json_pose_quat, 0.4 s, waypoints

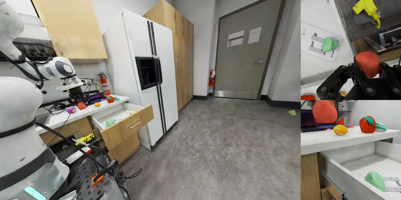R 200 375 278, 2 -2 -100, -97 25 -2, 39. Camera 193 -447 452, 62 72 -31, 72 -68 -15
{"arm": {"position": [0.200, 0.375, 0.278], "rotation": [0.001, -0.613, 0.790, -0.013], "gripper": 0.039}}

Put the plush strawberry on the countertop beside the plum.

{"arm": {"position": [0.135, 0.422, 0.308], "rotation": [0.002, -0.773, 0.634, 0.002], "gripper": 0.000}}
